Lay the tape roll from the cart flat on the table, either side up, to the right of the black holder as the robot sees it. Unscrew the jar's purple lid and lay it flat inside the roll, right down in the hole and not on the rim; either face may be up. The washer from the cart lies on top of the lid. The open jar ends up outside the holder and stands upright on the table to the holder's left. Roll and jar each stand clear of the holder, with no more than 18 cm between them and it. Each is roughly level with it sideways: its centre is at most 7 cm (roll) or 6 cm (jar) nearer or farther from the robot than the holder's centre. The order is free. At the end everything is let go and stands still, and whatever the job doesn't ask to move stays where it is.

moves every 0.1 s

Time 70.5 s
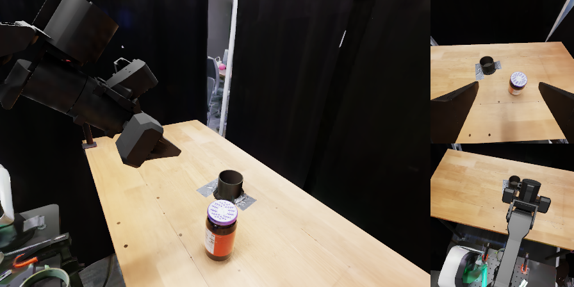C528 R482547335568561541552500414087

R503505499
R506510498499501501500
R513524496498502503500
R519533495497503505500
R526545494495505508500
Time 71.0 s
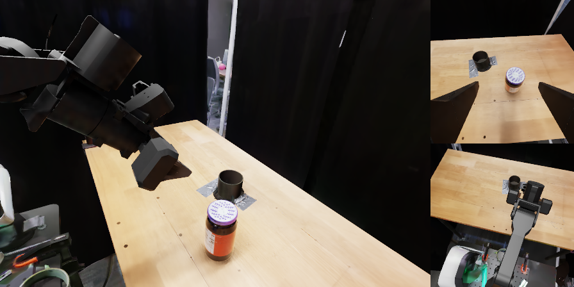C528 R488557333565566536548500412087

R530551495494507510500
R530548498495506509500
R527540501496505506500
R518525503498503503500
R512516504499502502500
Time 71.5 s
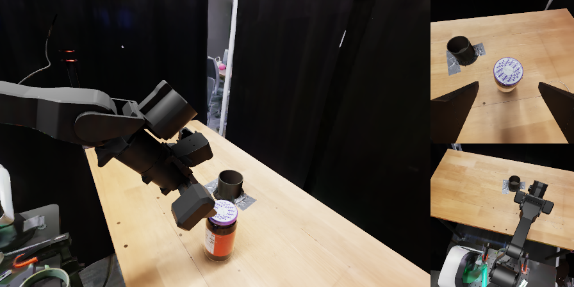C528 R500577332560576526541499409087

R506506502
R502502501
hold
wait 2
R502503501
R504505502
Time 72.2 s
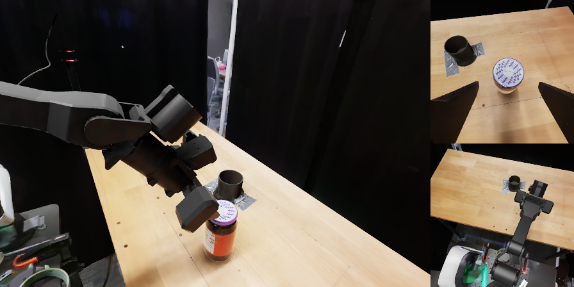C528 R501579333559576526541499409087

R510512505
R514518507
R517520507
R516520508500499500500
R512515505
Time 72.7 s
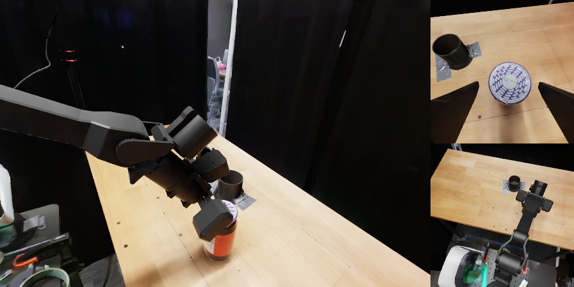C528 R508587336559576526541499409087

R508509504
R504504502
hold
R500500501500500500466
R500500500500500500466
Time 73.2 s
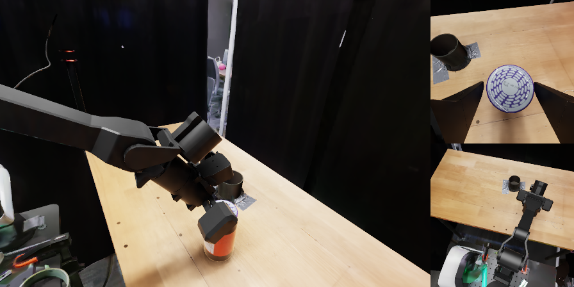C528 R510589336559576526541499409067

R500500500500500500480
R500500500499500500491
R500500500500500500491
R500500500500500500491
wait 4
R499496501
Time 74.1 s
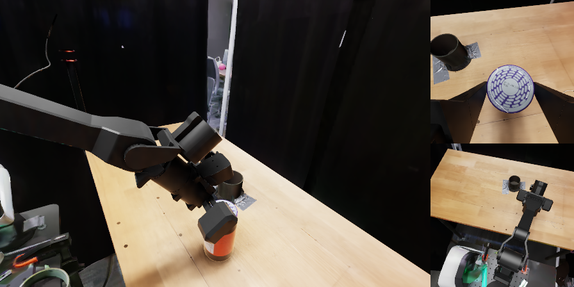C528 R510589336559576526541499409062

R497492503
R491488512
R486485521500499499490
R481483535
R479485543501498499490
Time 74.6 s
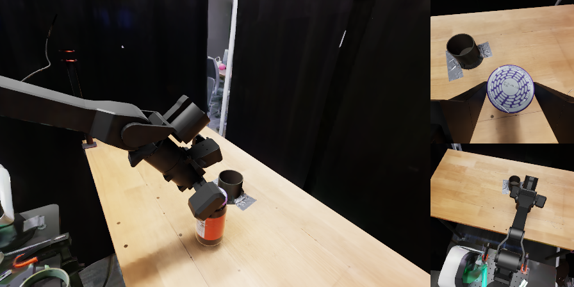C528 R503585347558577526543498410062

R479488550
R480491553501498499490
R483493556
R486494556500498499490
R490495557
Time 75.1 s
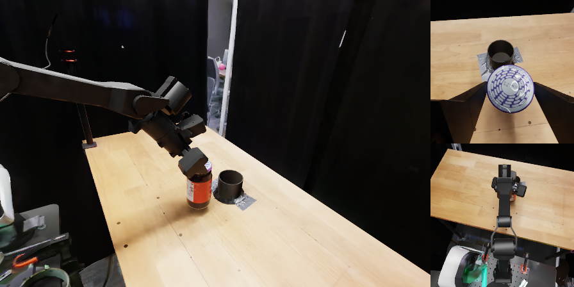C528 R495583374557578527546497411062

R492495557501498499490
R494497556
R495499556501498499490
R498500549
R500501544
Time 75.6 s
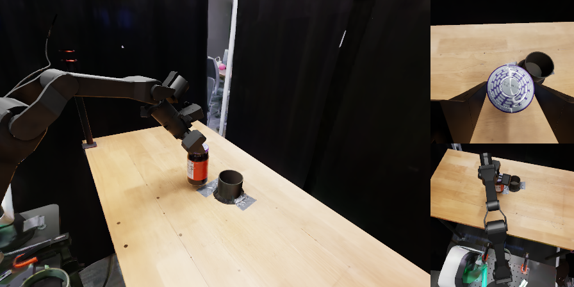C528 R493586401556577529549497413062

R501502536
R501504530
R501505519501499500490
R501504511
R502505503
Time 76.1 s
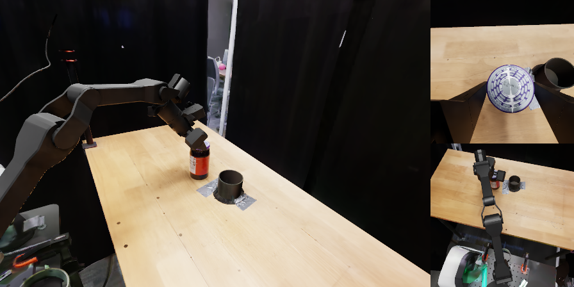C528 R494589411556577529549497413062

R500510502
R500512500
R500515500
R500513499
R499509500
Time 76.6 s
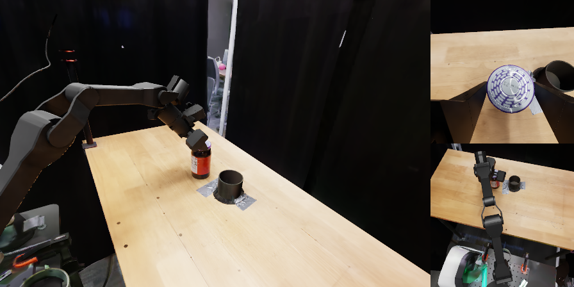C528 R495589412559574532549499413062

R499509499
R498510499
R499510499
R499509499
R498509499
R498509499
R498509500498495501490
R498509500498490501490
R498509499498480501490
R498509499498471501490
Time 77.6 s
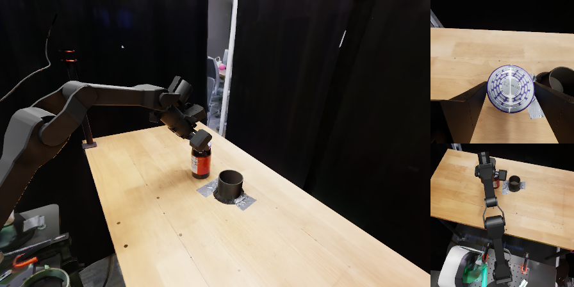C528 R495589412552574543564499423062

R497509500498466501490
R496509500498464501490
R496509499498465501490
R497509499498467501490
R497508499498476501490
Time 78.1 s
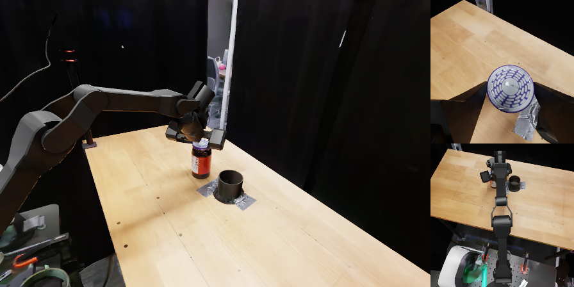C528 R495589412520574564596498472062

R497509499499484502490
R498501499498493502490
R498492499498498502490
R498495499498500501521
R498500499499500501521
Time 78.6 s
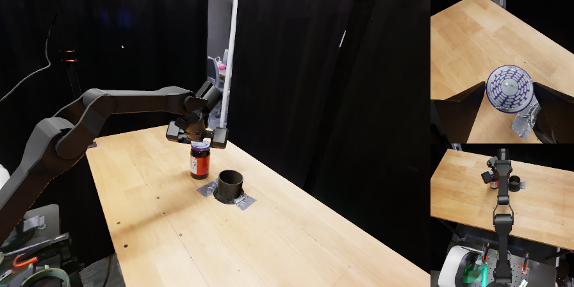C528 R494589411512577563598501481076

R499501501500500500515
R499501501
R500500500
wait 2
R500499501500504500500
R500499500500508500500
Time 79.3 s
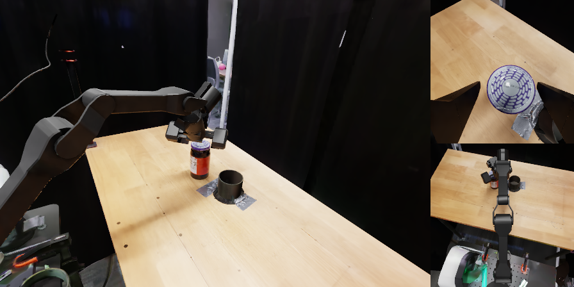C528 R494589412513577563598501478082

R501499500500519500500
R501500500500527500500
R501500500500534500500
R501500500500535500500
R501500499500534500500
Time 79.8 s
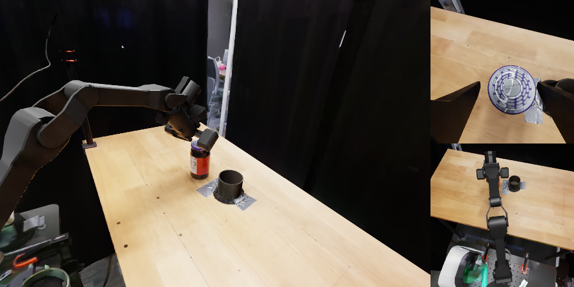C528 R494589412543577547575499433082

R502499499500532499500
R502501499500523500500
R501501499500514500500
R501501499500506500500
hold
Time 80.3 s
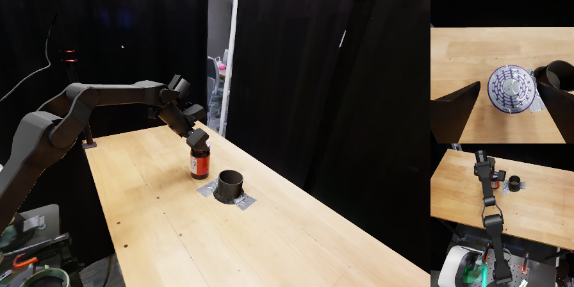C528 R494589412556576532552497415082

hold
hold
hold
R500500500500500500470
R500500500500500500470
R500500500500500500484
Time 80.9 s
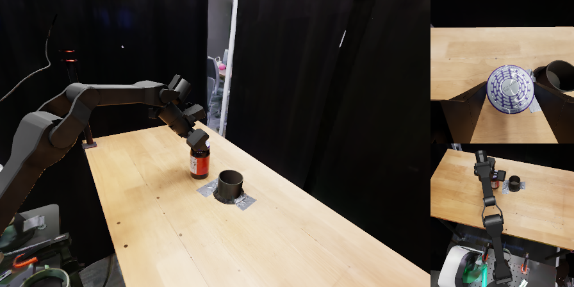C528 R494589412556576532552497415061

R500500500500500500492
R500500500500500500492
R500500500500500500492
R500507500
R500514500
R500511500500496500490
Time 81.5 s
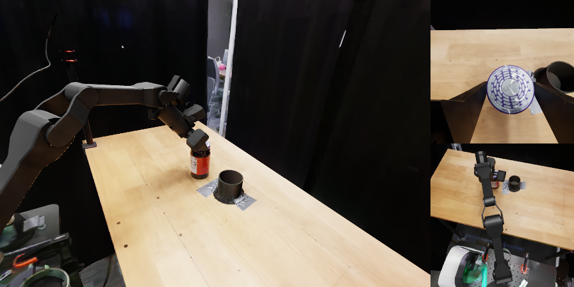C528 R495589412557575534553498415061

R499508500499491501490
R498508499498481501490
R498508499498474501490
R498508499498469501490
R498507499499468501490
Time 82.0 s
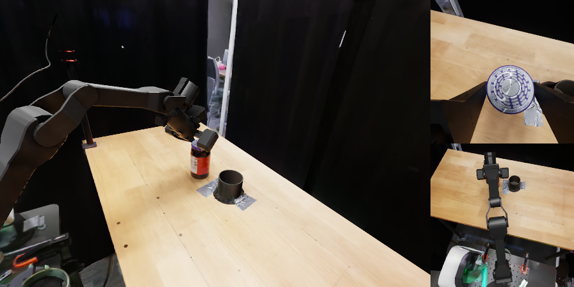C528 R494589412540575553581498442061

R497508499499468501490
R497507499499469501490
R498507499498478501490
R498508499498486501490
R498501499498494501490
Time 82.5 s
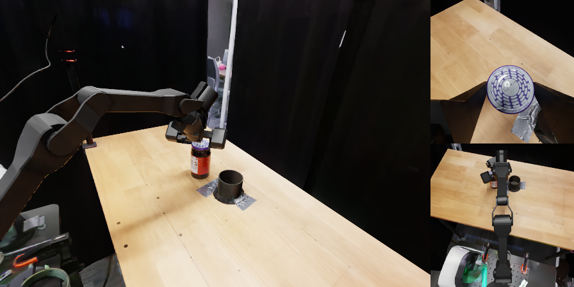C528 R494589412517575564597498477061

R498495499499498502490
R498491499
R499488499
R499485500
R500484500
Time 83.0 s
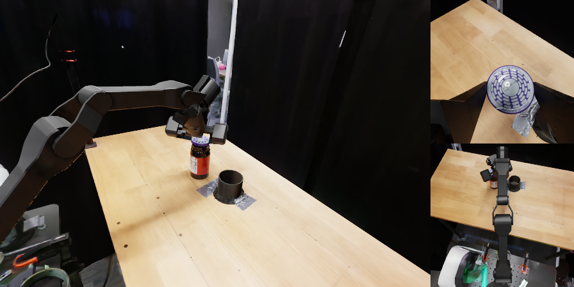C528 R494585412514576563597500478061

R500490500
R500498500
hold
hold
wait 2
R504499494500501500490
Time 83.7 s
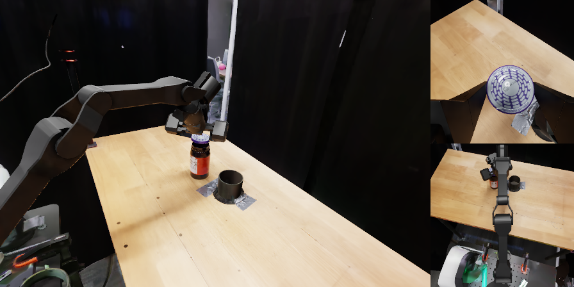C528 R494583411514576563597501478061

R507499487499503500490
R514498470499509500490
R519497457500514500490
R523503444501521500490
R523508437500526500490
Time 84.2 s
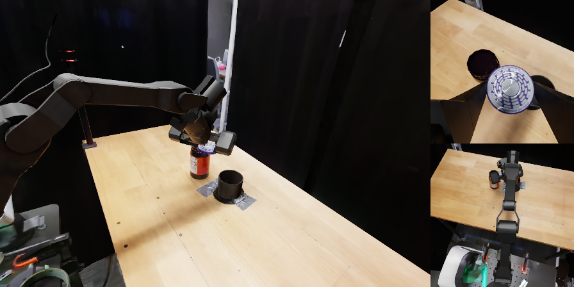C528 R502583392528577558590501456061

R522514435500529499490
R522518435500531499490
R526525439500530500490
R529530442500529500490
R533534452500525500490
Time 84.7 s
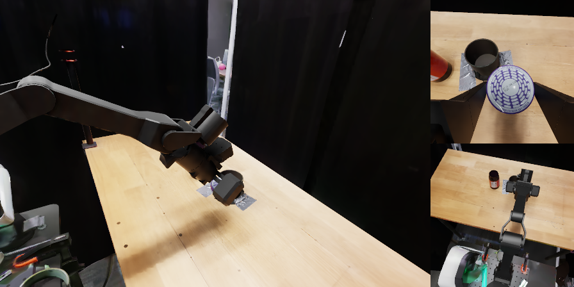C528 R513595361553577535556499417061

R535537460500521500490
R534536472501512500490
R532536480500505500490
R526532490
R520530495
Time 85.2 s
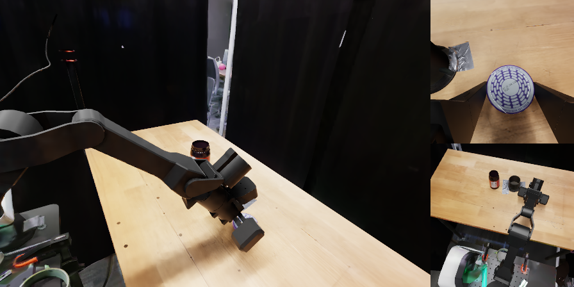C528 R528613348558577526543498410061

R511523499
R505518499
R502509499
R500503500
R499500501500500500520
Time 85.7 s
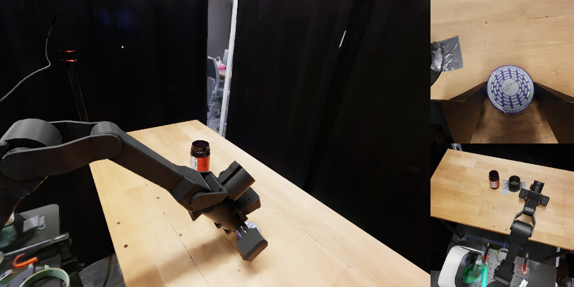C528 R530619348559576526543499410064

R500500500500500500520
R500501500500500500514
hold
hold
hold
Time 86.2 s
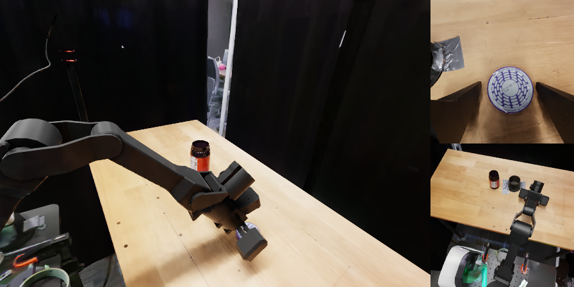C528 R530619348559576527543499410079

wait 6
R496495499
R493489499
R478482499
R464476500
R447480501497499504500
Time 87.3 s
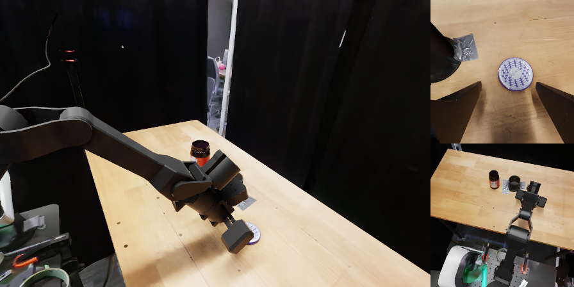C528 R519612348558577526543498410079

R438483501494498508500
R434487502492497511460
R433490502492496513460
R432494502490496515465
R431495501489496517486
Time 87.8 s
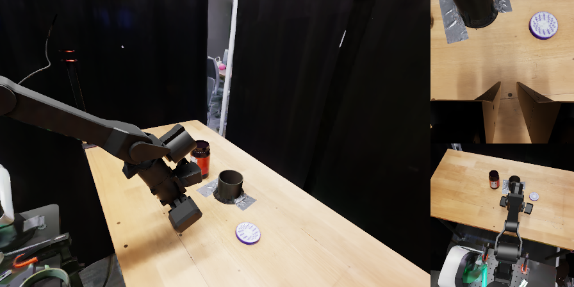C528 R486606350537591517550496413027

R431496501488495518507
R432497501487495518500
R432499502487495518500
R431499502488496519500
R431501501488496519500
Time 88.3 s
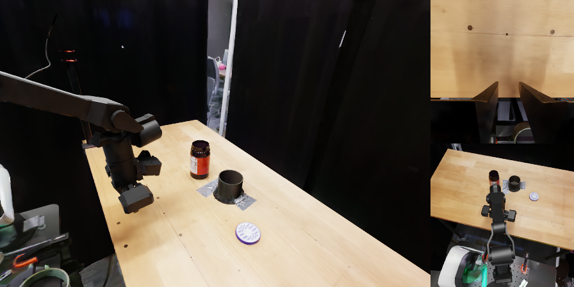C528 R451605352505600498558495419029

R431502501488495518500
R431504500489495517500
R432504500490496516500
R436507499491497513500
R438509498492498511500
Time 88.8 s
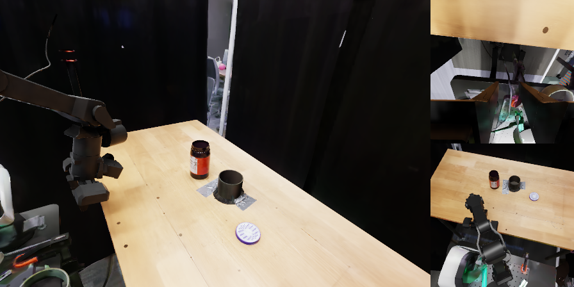C528 R418608353480596480565498424029

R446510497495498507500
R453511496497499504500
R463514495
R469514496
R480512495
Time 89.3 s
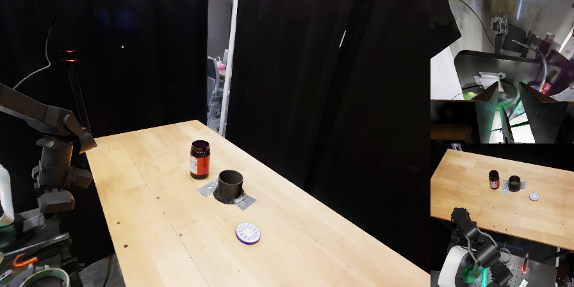C528 R398614351475594476566498425029

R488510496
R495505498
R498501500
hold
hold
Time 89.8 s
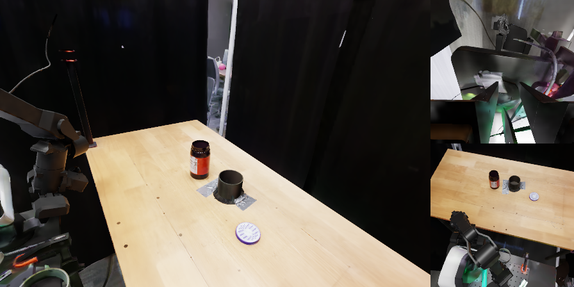C528 R396616351475594476566498425029

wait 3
R498500504500501501500
R495501506499503502500
R489502512497507505500
R486503517495510508500
R488502515496508506500
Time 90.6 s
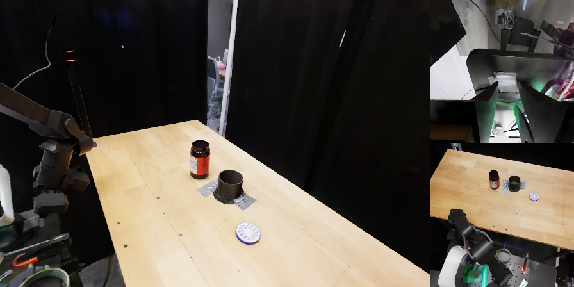C528 R392617356466591476558500419029

R492502510497505504500
R496501505
hold
hold
hold
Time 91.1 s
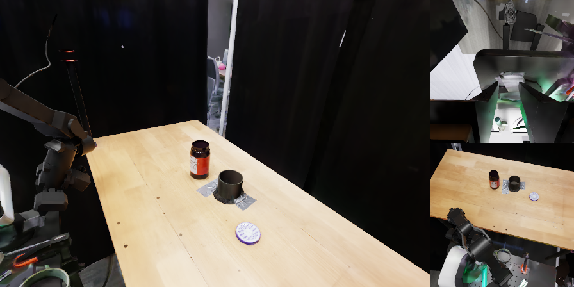C528 R390617358463589475556500417029

R500502499500500499472
R499504499500500499472
R498505498500500500486
R499504498
R499503498
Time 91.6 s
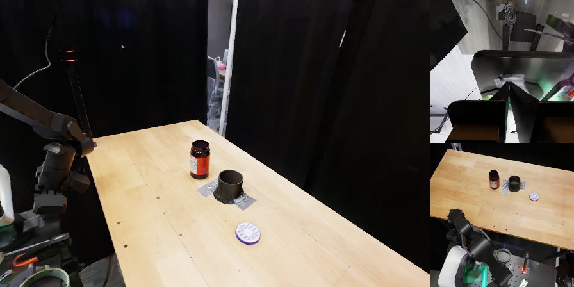C528 R390619357464590475556500417000

R499503499
R499504498
R498505498
R498505498
R499504498
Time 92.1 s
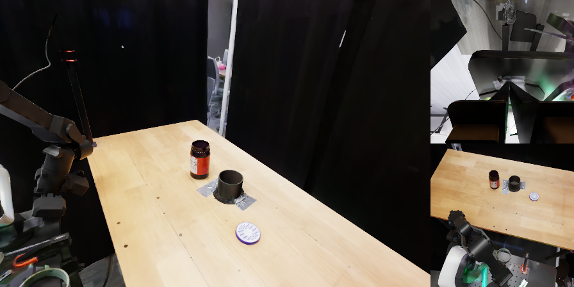C528 R389621357464590475556500417000

R499503499
R499504499
R499504499
R499504499
R499504499
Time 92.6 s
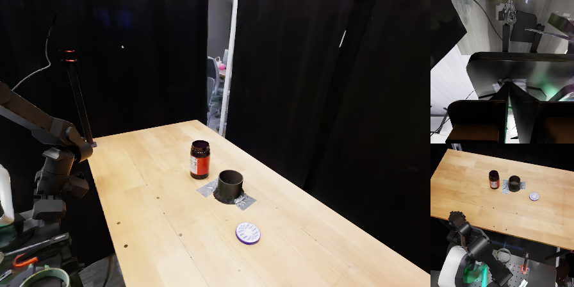C528 R389622356464590475556500417000

R499503499
R499504499
R500500500
R500500500
hold
hold
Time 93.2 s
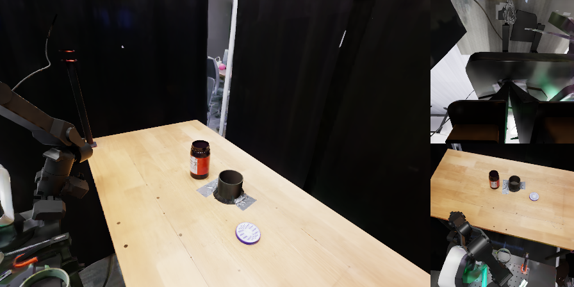C528 R389623356463590475555499417000

R503501501
R506501503
R508501505
R508501505
R508501504
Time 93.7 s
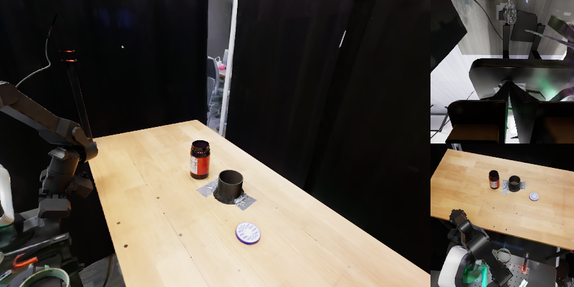C528 R391623358462589475555500417000

R508501504
R506495503503500496500
R504489502505500493500
R502486501506500490528
R501486502507500490528
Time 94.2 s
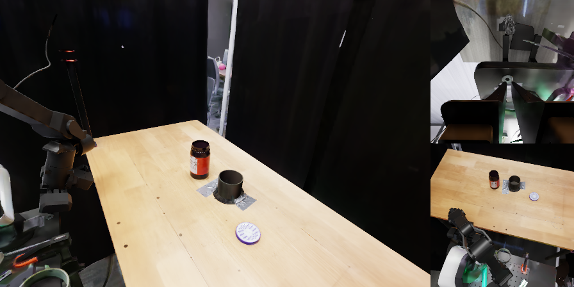C528 R393619359472594481556499417017

R501492500504500493522
R500497500
hold
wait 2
R497503500
R494505499
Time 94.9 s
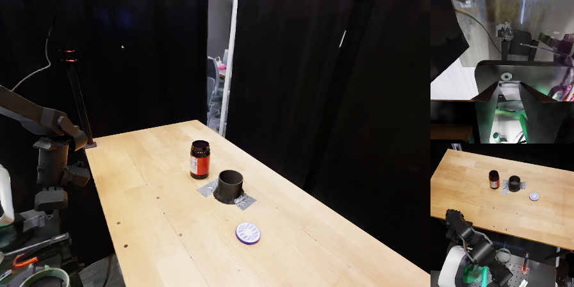C528 R393618359477596483556499417029

R495510499
R496514498
R498513498
R499509499
R499506500
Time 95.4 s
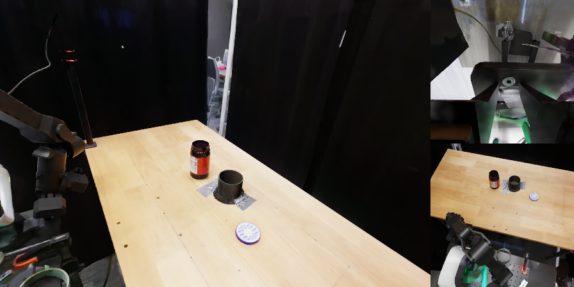C528 R392623359477596483556499417029

R500505500
hold
hold
R500501499499500500495
R500501500500500500495
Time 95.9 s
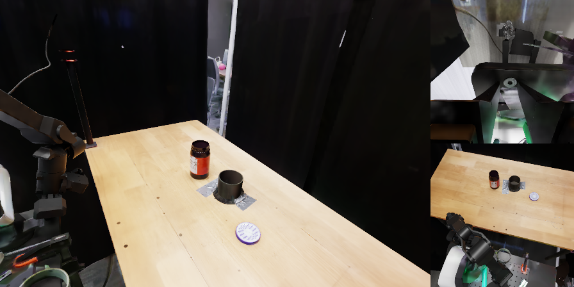C528 R391623359476596484556500417023

R501502500500500500493
R501501499499500500493
R500501498499500500495
R500502499500500500493
R500502499500500500495
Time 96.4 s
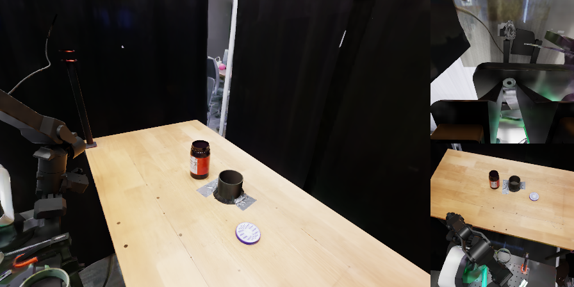C528 R391623359475596484555500417016

R501501499499500499495
R501501499499500499507
hold
hold
hold
R503495501
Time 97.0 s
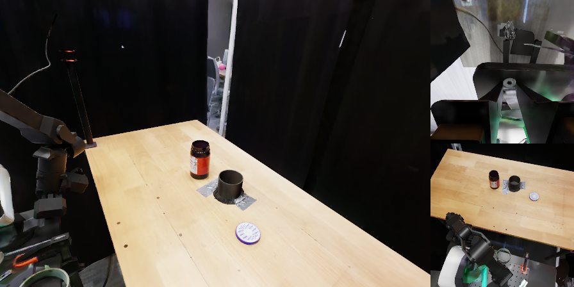C528 R391623359476596483556500417016

R506488502
R518477505
R528470506
R544468505502500499500
R555471504502500497500
